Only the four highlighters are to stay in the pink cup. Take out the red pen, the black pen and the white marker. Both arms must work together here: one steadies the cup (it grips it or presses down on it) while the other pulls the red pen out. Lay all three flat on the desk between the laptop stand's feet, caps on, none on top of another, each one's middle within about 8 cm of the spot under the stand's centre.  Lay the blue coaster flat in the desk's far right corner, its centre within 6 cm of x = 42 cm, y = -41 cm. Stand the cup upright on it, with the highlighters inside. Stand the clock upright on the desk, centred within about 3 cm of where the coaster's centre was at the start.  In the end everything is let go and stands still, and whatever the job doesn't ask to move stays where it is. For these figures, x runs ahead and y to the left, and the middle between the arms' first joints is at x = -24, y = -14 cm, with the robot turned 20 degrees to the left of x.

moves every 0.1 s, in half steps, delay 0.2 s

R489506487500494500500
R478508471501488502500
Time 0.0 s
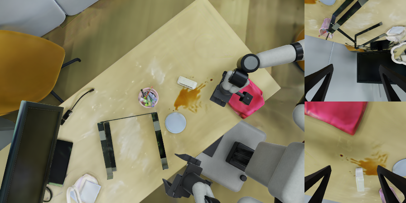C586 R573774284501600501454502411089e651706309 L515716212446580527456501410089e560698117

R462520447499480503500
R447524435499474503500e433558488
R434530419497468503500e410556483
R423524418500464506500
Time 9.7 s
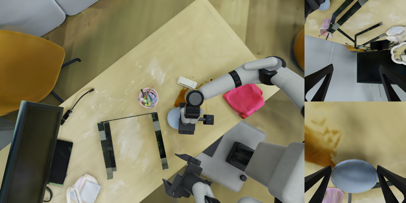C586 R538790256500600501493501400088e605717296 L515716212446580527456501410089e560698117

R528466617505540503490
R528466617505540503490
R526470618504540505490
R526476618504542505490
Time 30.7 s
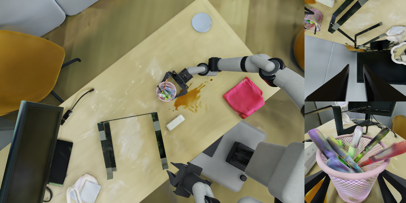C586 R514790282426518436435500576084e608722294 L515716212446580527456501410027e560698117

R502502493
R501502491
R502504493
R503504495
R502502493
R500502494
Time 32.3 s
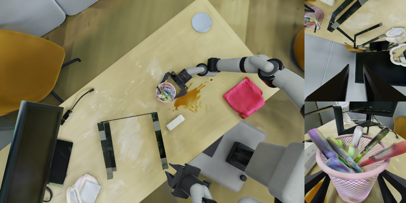C586 R513790281426518435434499575084e607722294 L512715211447580528459505409027e560698117

L441454473533472485500e502516493
L434452467539470483500e502520493
L428448460543468482500e501524496
L423448456548466478500e497528499
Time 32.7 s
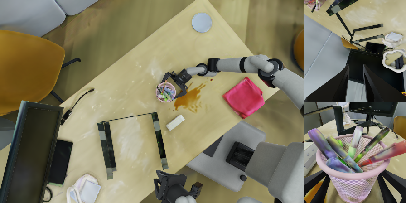C586 R513790281426518435434499575084e607722294 L501709206450579534478526406027e561701116

L422454454551466475500e494530502
L420458454554466472500e491534505
L418472455555466469500e487536511
L421482463555470468500e482538516
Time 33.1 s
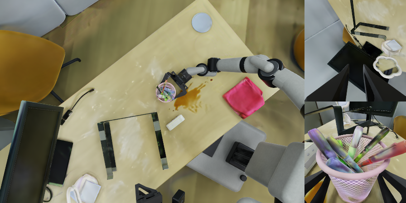C586 R513790281426518435434499575084e607722294 L486701197454575547508556417027e560706116

L424494474553474464500e478536524
L427508490554476459500e472536530
L434518509552480458500e468534538
L441530532548486455500e464530545
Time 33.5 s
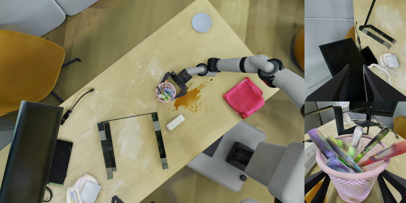C586 R513790281426518435434499575084e607722294 L470702191461567563540574446027e556713119

L450538558544490454500e460524553
L462542584539494452500e458518560
L477544610533500452500e456510567
L491544629525506454500e454502572
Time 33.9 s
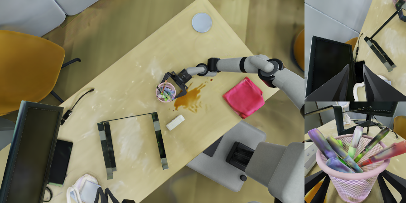C586 R513790281426518435434499575084e607722294 L459712198475556579570567474027e549719128

L510540646517510457500e456494577
L530536656511512456500e459488581
L548534661503514459500e463482581
L562534659497516463500e468474582
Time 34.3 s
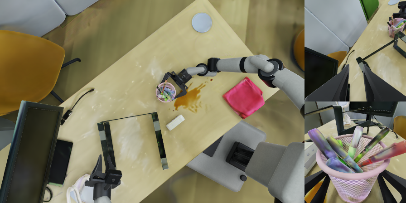C586 R513790281426518435434499575084e607722294 L459725224497550586588542479027e541720142

L572532651490518470500e472468583
L583532639483518474500e477464583
L587530625481518479500e484460579
L588530608478518484500e489458575
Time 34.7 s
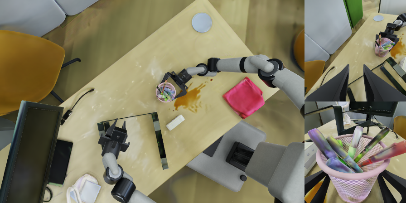C586 R513790281426518435434499575084e607722294 L473735254521553582593515466027e535715158

L583532589475514489500e493458570
L578532571473512494500e497460562
L569530557473512496500e502462558
L558528542475510500500e504464551
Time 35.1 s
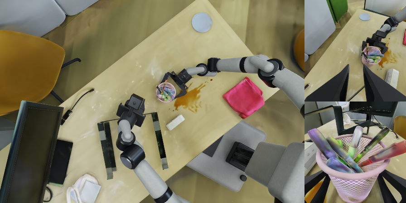C586 R513790281426518435434499575084e607722294 L491744274537563568589497455027e533708172

L550526530477508501500e505468542
L538520521480506502500e505474534
L526516515484502503500e505478528
L520512508489502504500e504484520
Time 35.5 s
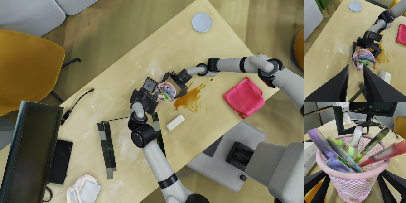C586 R513790281426518435434499575084e607722294 L502751281542573554586488450027e534701181

L510506505492500502500e504490511
Le502494506
hold
hold
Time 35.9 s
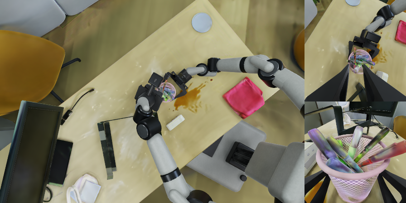C586 R513790281426518435434499575084e607722294 L506753283542577548585486449027e534699185

L498504501
hold
hold
hold
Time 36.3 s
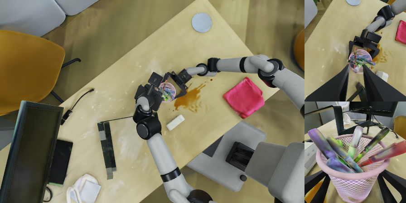C586 R513790281426518435434499575084e607722294 L506753283541578548585485450027e534698185

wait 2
L506518506
L514538517500502500500
L528566529
L539588536501504497500
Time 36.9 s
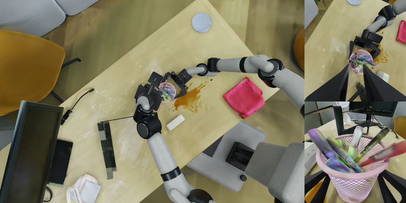C586 R513790281426518435434499575084e607722294 L506754284540578548586486450027e535699186

L541582537
L536564534
L526540527
L519526519
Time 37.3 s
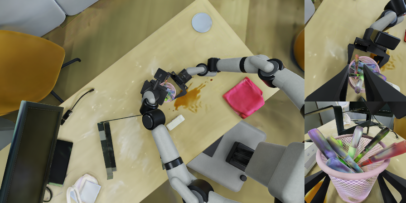C586 R513790281426518435434499575084e607722294 L512769290542578547585485449027e537706192

L509514510500502500495
L503506503500500500495
L502502499500500500490
L502502499502500499490
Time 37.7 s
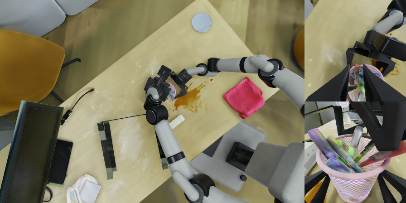C586 R513790281426518435434499575084e607722294 L514773294541578547585486449023e538709195

L502502499502500499491
L501502497500500500494
L499500498500500500495
L500500500500502500495
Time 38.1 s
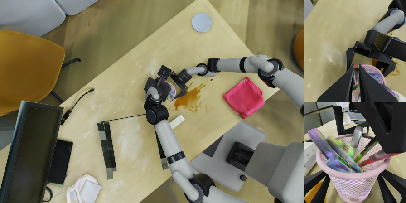C586 R513790281426518435434499575084e607722294 L514774294541578547585486449009e538709195

L500500500500500500495
L501498502500500500495
L497482505504500492505
L495464510508500485500
L494444521510500484500
